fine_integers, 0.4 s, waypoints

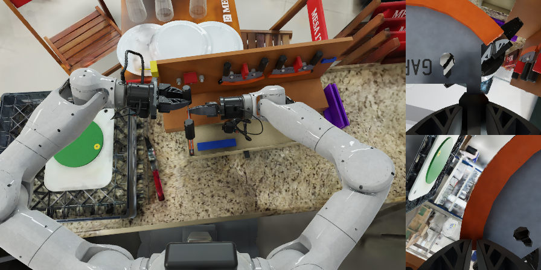R 446 28 259, -9 100 0, -49 -4 87, 3. L 449 41 318, 1 -98 -21, 93 8 -36, 24. Camera 137 4 974, 30 -1 -95, 0 -100 1
44621,2830,25893,-6046,19427,19828,320,44926,4052,31810,11210,16657,-13401,2386

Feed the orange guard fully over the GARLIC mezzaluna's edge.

45132,2321,26001,-6884,18909,19267,288,45078,4115,31898,11176,16649,-13351,0
